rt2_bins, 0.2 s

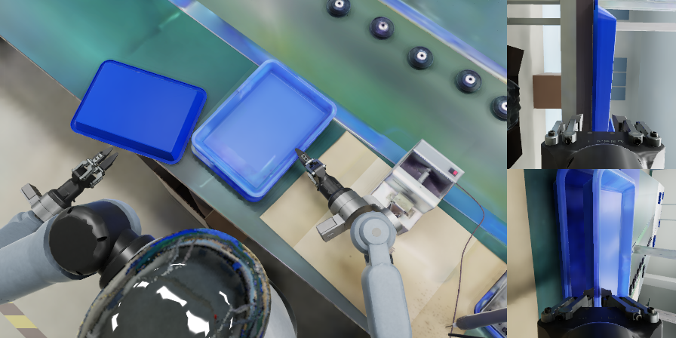R 433 108 80, 30 87 -39, 0 41 91, 9. L 128 512 9, 100 -6 -1, 1 0 100, 44. Camera 80 -36 1093, 23 19 -95, 64 -77 0

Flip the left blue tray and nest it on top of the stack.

0 128 129 113 129 128 128 255 141 126 129 128 128 128 147
